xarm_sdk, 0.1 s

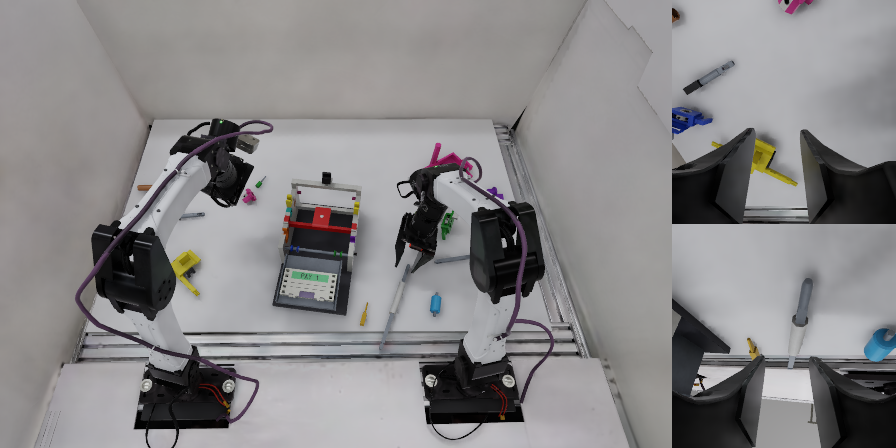R 262 -188 65, -20 21 -96, -33 -93 -14, 35. L 399 244 157, 43 8 -90, -33 -92 -23, 39. Camera -170 -14 946, 53 -1 -85, -1 -100 0
right.set_servo_cartesian([261.7, -188.1, 65.2, -171.7, 14.9, -17.6])
right.set_gripper_position(313)
left.set_servo_cartesian([399.0, 244.4, 157.0, -165.4, -21.6, -25.1])
left.set_gripper_position(350)

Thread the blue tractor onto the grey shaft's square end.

right.set_servo_cartesian([242.1, -189.9, 51.9, -180.4, 19.9, -22.6])
right.set_gripper_position(319)
left.set_servo_cartesian([400.5, 276.2, 163.8, -162.8, -28.0, -12.2])
left.set_gripper_position(353)
